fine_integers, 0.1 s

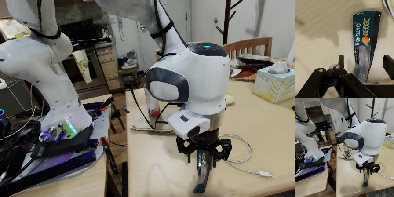R 442 -319 47, -1 1 -100, 88 -47 -2, 66. Camera 298 -599 480, 6 85 -52, 97 -17 -17
44176,-31937,4713,-26784,-16146,119,6633

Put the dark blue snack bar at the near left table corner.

44625,-32164,3089,-26933,-16215,116,6610
